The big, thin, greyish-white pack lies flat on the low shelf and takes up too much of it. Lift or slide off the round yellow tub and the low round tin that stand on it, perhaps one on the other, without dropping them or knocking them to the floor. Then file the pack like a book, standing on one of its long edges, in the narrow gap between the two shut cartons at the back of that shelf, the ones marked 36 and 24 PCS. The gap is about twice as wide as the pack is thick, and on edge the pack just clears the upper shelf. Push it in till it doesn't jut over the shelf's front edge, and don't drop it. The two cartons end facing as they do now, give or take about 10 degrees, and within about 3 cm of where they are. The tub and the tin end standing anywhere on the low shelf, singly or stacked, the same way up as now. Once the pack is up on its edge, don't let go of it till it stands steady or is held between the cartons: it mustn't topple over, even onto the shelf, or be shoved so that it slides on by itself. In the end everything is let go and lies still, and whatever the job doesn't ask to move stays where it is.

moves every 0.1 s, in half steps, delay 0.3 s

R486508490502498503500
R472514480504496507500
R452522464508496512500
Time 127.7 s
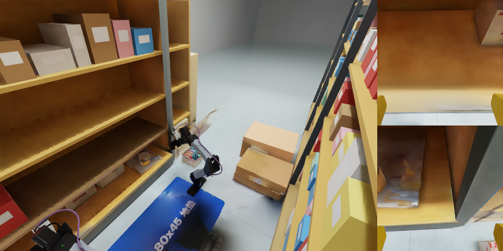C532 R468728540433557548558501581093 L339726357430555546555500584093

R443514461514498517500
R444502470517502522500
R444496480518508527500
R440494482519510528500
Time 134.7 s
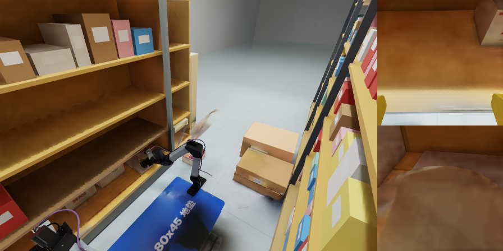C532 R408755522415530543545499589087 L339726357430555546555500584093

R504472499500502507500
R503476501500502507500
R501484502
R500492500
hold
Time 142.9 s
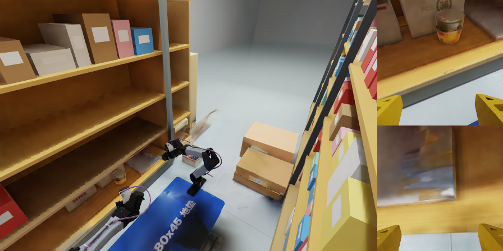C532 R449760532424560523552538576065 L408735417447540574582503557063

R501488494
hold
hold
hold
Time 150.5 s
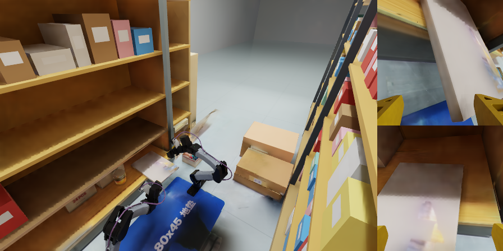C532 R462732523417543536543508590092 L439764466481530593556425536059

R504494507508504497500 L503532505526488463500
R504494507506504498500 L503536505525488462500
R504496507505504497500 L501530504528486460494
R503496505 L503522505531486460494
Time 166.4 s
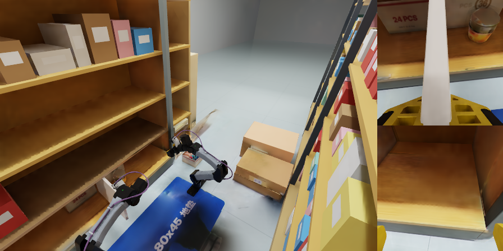C532 R463730524419542541545500589092 L405719408435557550562503578011

L506512527501498497490
L502510525496502498490
L498506526
L496504527
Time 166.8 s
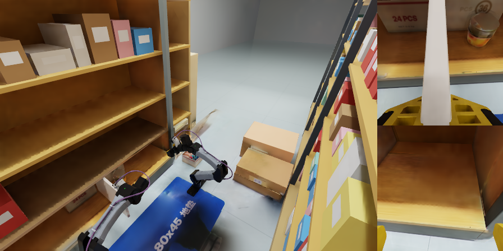C532 R463730524419542541545500589092 L406720411433556549559500581011

L500508529
L503508529499502496490
L502510535498502494490
L500510536498504494490
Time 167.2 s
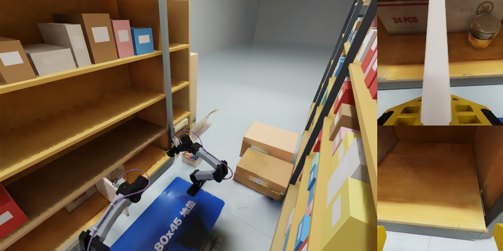C532 R463730524419542541545500589092 L404720413432555548558501581011

L494508538500504493490
L492508539500506493490
L492506542500508493490
L493506543500508493490
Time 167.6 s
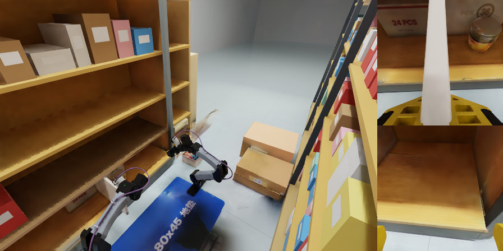C532 R463730524419542541545500589092 L402720416431555547557501582011

L492506546502510492490
L489506548502510492490
L486506552502510492490
L483506554502510492490
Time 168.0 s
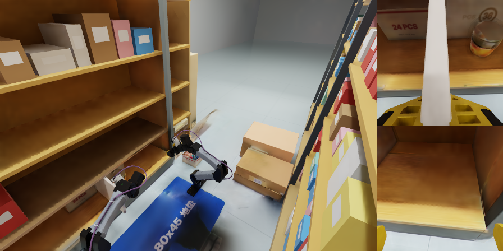C532 R463730524419542541545500589092 L398720419430555546557503582011

L481506558502510492490
L480504561503510491490
L479500562506512491490
L479498562508512490490
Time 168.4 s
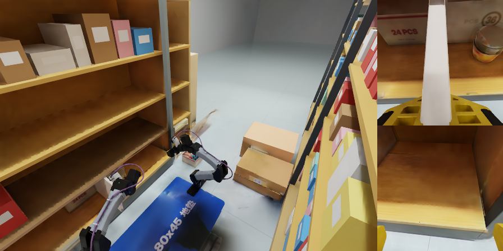C532 R463730524419542541545500589092 L392720423430555545556505582011

L478498560508512490490
L477498563509512492490
L475496564509510492490
L477496563509510492490
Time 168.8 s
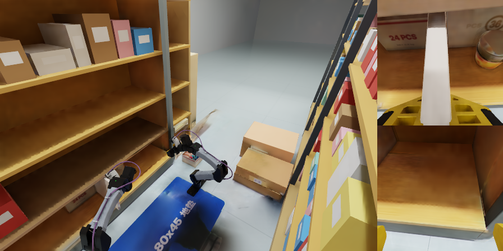C532 R463730524419542541545500589092 L386721428430556544556506582011

L487494557510510493490
L490494550512510492490
L493492548512510492490
L490492550512510492490
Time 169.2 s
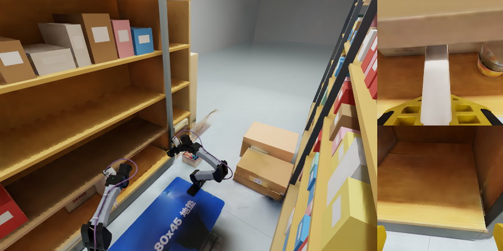C532 R463730524419542541545500589092 L381721432430557543556507582011

L491494549513510491490
L497494543514510493490
L498498537512506492490
L497502535512504492490
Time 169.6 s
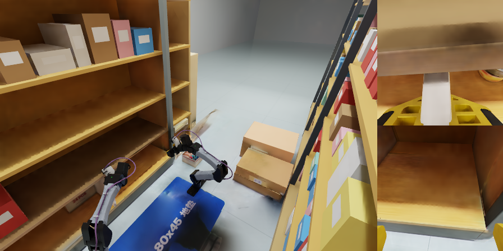C532 R463730524419542541545500589092 L378721434430557542556509582011

L495506532510502493490
L495508529510502493490
L495508529510502493490
L495508529510502493490
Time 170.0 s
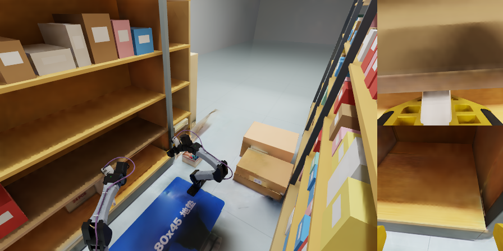C532 R463730524419542541545500589092 L377721435430557542556508582011

L495508529510502493490
L497506528510502493490
L497506528510502493490
L497506528510502493490
L497506528508502494490
L500506526508504494490
L504506521506504494490
L509508518506504494490
L512508514504506495490
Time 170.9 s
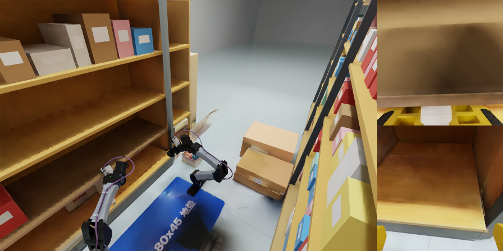C532 R463730524419542541545500589092 L375721436429556542555507583011

L513506513504506495490
L512508511501504494490
L512508507501504494490
L511508502
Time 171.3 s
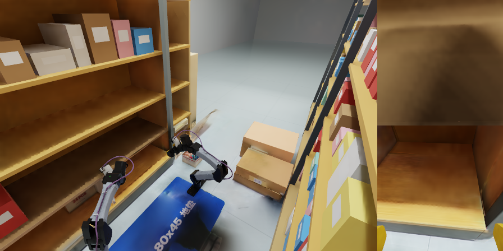C532 R463730524419542541545500589092 L375721438429556543555505583011

L508508502
L508508502
L504508499
L503508498
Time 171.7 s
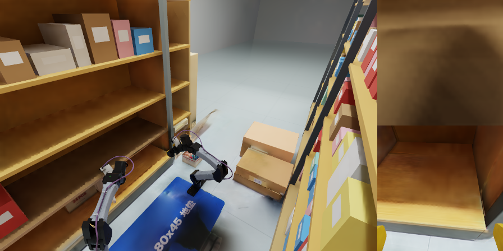C532 R463730524419542541545500589092 L375721439430556544556504583011

L502506496
L503508498
L503506498
L503506498
L503506498
L503506498
L502506496497500499540
L502506496497500499540
L498504494496500501528
L496504491492500506500
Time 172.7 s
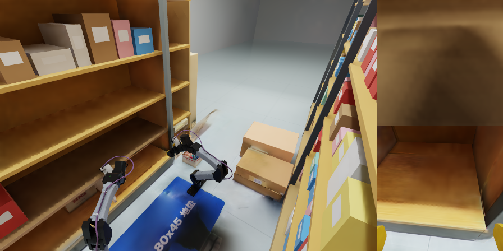C532 R463730524419542541545500589092 L375721439431556545556502583016

L495502489490500507500
L495502489491500508500
L508496480493500507500
L522490471493500507500
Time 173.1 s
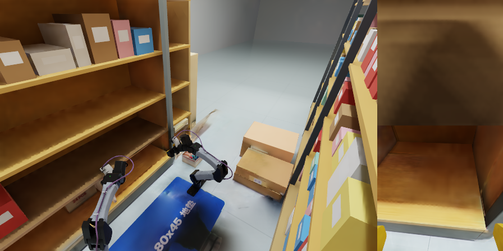C532 R463730524419542541545500589092 L376722440433558547556498583049

L541476456494500506500
L550466445496498505500
L548454428501496504500
L542440415506494506500
L518432397513498508505
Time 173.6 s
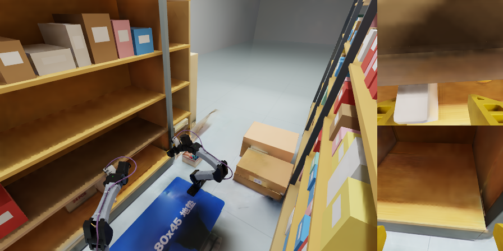C532 R463730524419542541545500589092 L383724438434559545559504581050

L497434382515502509505
L481446395514500510500
L478450419517502511500
L482460444517506511500
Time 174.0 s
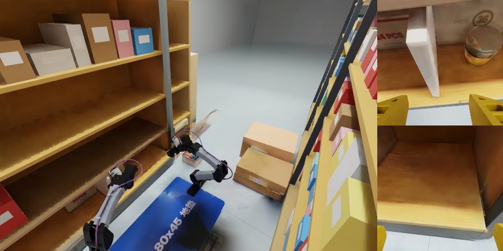C532 R463730524419542541545500589092 L390722429434559547561506579053

L484472451512508511500
L486466457514508510500
L486460464514506507500
L488462474512504507500
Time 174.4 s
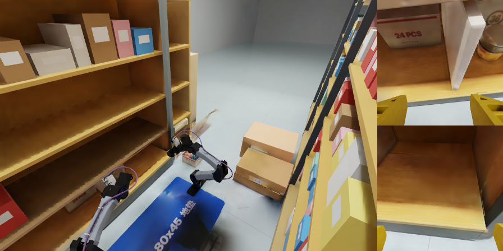C532 R463730524419542541545500589092 L388719415434556550563505578054

L488466479512504507506
L490472478509504506506
L490474473509502506500
L488468472512502504500
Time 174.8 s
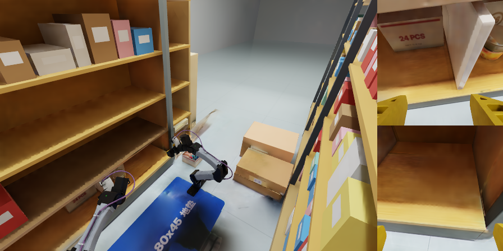C532 R463730524419542541545500589092 L387717411434553554565504576056

L488470472512502504500
L489472476511502505500
L492472484509502503500
L492474488509500503500
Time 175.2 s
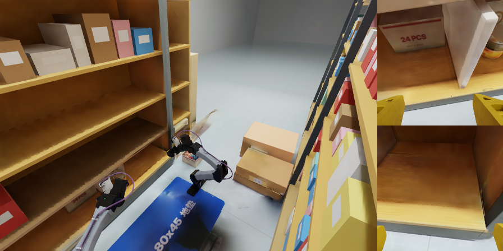C532 R463730524419542541545500589092 L386717409434552555567505574059

L493476490508500502500
L493476490508500502500
L493476490508500502500
L493478490508500502500
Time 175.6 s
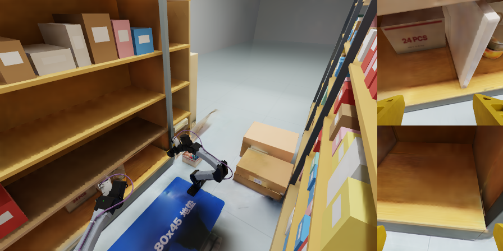C532 R463730524419542541545500589092 L386717408435551556567505574059

L494484492507498500500
L495492496
hold
hold
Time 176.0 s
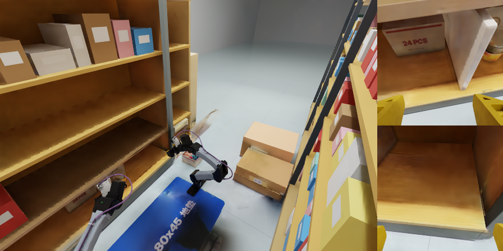C532 R463730524419542541545500589092 L386714406435549559568503573059

hold
hold
hold
hold
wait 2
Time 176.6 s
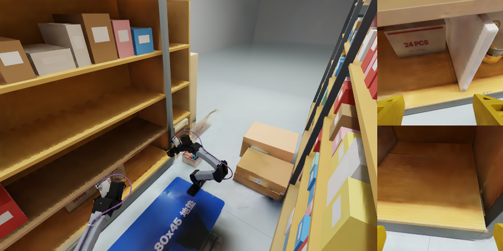C532 R463730524419542541545500589092 L385714406435548558568503574059

hold
hold
hold
hold
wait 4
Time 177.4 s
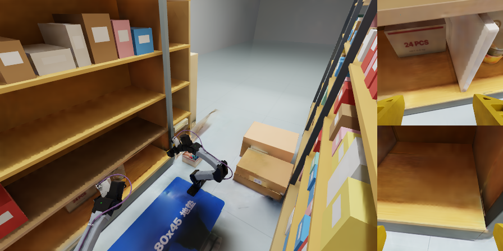C532 R463730524419542541545500589092 L385714406434548558567503574059

done
